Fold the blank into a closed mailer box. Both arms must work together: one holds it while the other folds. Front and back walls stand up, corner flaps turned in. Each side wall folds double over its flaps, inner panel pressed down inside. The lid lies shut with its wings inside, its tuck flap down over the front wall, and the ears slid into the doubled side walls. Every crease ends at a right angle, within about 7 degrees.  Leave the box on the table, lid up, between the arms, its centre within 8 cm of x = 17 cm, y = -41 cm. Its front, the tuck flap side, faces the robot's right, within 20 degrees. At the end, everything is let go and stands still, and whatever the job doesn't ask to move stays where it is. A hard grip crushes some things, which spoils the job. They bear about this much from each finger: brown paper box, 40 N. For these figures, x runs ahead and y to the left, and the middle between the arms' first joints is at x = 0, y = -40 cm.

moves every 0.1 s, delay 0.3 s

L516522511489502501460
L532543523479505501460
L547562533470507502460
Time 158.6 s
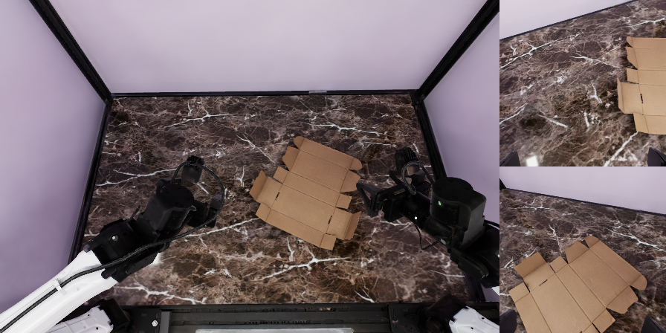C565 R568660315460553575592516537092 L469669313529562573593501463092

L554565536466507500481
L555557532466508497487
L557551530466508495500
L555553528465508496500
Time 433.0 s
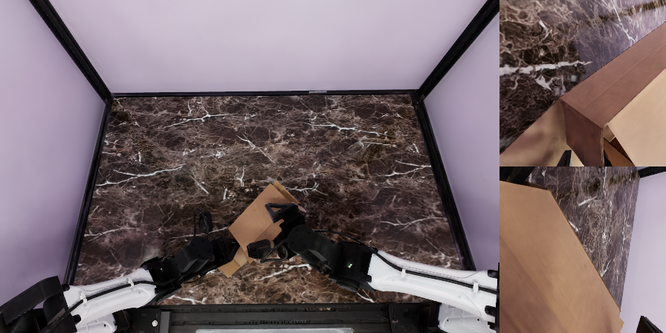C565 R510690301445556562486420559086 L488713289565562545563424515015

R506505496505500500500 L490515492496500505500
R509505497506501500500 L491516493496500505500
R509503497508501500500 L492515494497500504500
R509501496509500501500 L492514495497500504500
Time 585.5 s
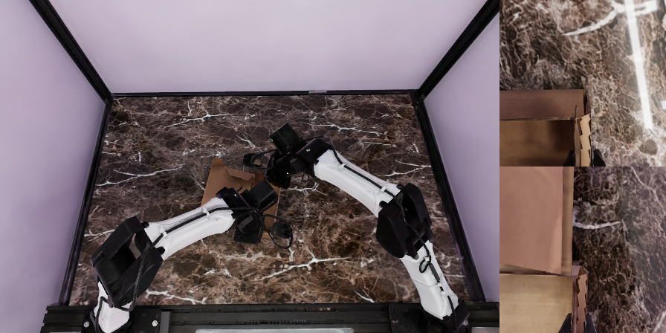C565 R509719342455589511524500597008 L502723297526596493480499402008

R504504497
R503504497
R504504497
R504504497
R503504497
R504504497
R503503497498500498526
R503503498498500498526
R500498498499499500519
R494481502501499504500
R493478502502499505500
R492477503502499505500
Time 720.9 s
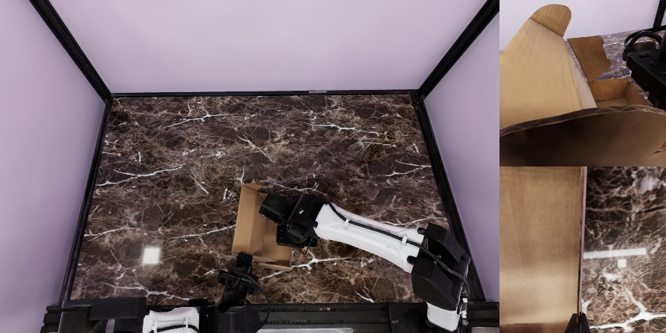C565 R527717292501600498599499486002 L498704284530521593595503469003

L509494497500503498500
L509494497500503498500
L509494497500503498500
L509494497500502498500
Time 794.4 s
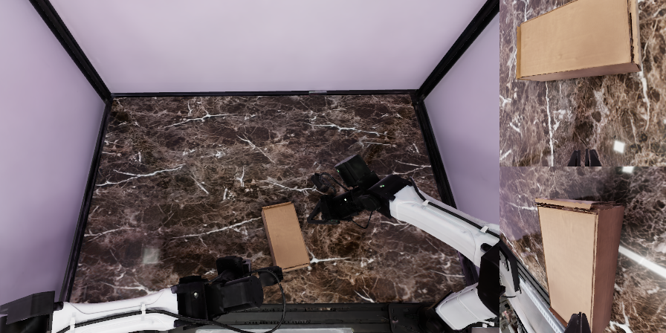C565 R537704303435575486574566511002 L495704275537578550516548414002

hold
R510488501500501499518 L494488501500500500537
R520477503500501499518 L488478501500500500537
R532465502500500499540 L477466501500500500540
R541457500500500499540 L470455501501501498540
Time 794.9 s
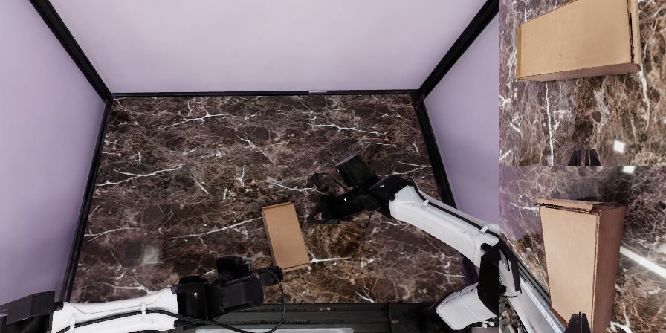C565 R537704303435575486574566511007 L495704275537578550516548414014

R545459492499498499540 L462456502501501498540
R545466484497497499540 L457464502500501500529
R534480480496496498531 L464479502500501503512
R523489481495496498517 L473491501500501505505
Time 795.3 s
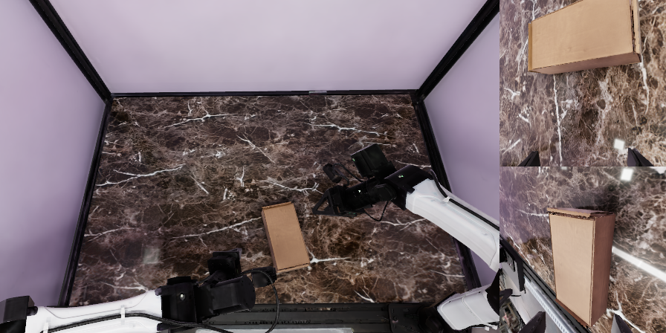C565 R547693308434575491574567512061 L489694274539577550518548414079

R514494483495496499500 L482498500500502505500
R510494486496497499500 L486499501500502504500
R507495489497498500500 L489497502
R505495492 L492496502
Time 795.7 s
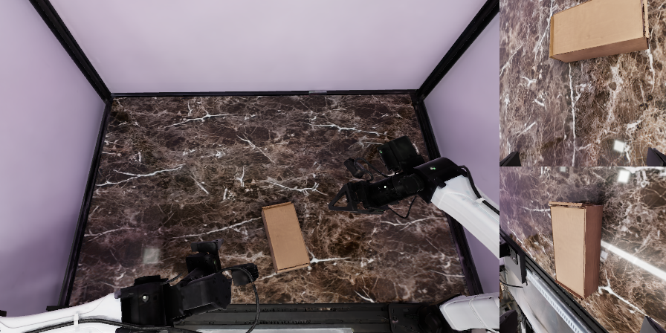C565 R556688306435575489574566512091 L481688274538577551518547414091

R503495493 L494497502
R503495493 L495498502
R503495494 L496498502
R503495494 L496498502
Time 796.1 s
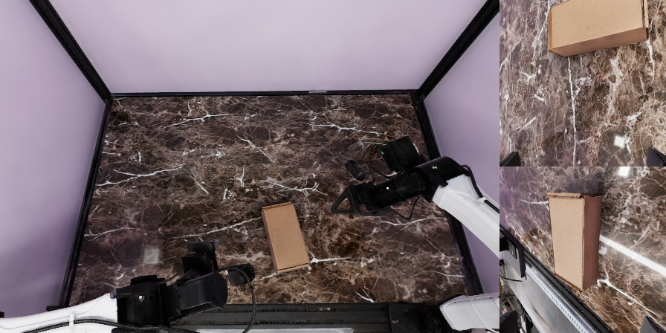C565 R557688305436575487574566512091 L480688274538578550517547414091

R502495495 L496498502
R501497496 L497499501
R500499497
L499503500
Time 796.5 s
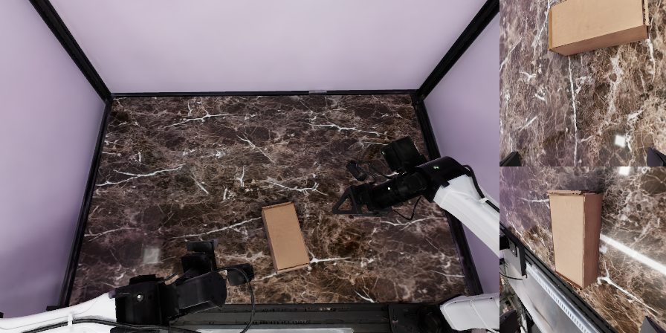C565 R557687304435575487574566512091 L479687275538578550516548414091

L499503500
L499503500
L499503500
L500503500
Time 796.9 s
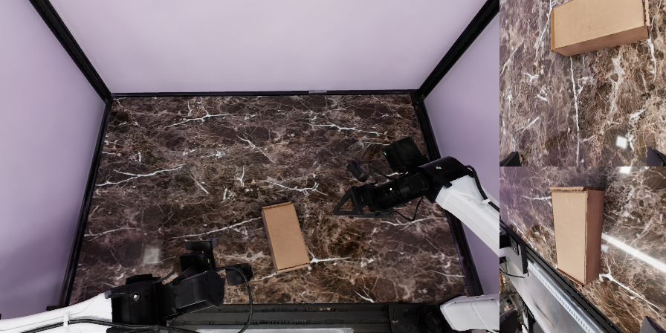C565 R557687303435575486574566511091 L479687275538577550516548414091

L500503500
L500503500
L500503500
hold
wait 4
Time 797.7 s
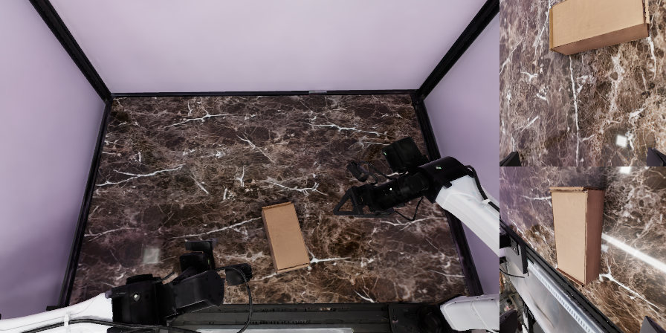C565 R557687303435575486574566511091 L478687275538578550515548414091

hold
hold
hold
hold
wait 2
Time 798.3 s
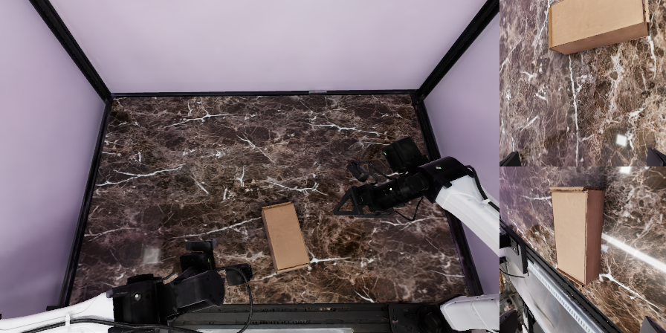C565 R557687303435575486574566511091 L478688275538578550515548414091

hold
hold
hold
hold
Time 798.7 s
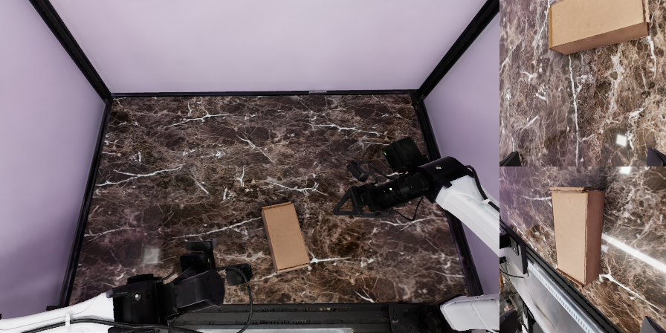C565 R557687303435575486574566512091 L478688275538578550515548414091

done
